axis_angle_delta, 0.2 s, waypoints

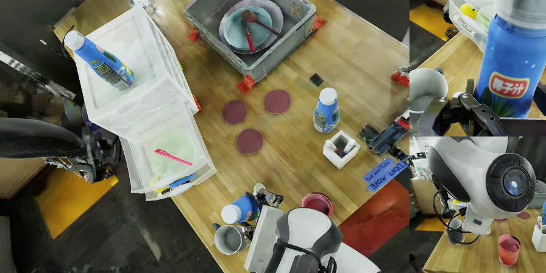R 505 -30 186, 35 78 -52, 94 -29 21, 67. Camera 467 -203 979, 26 35 -90, 11 -94 -33

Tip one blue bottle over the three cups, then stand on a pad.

position: -0.7 -2.4 -1.2; rotation: 0.36 0.93 -0.03 17.8; gripper: 2.7
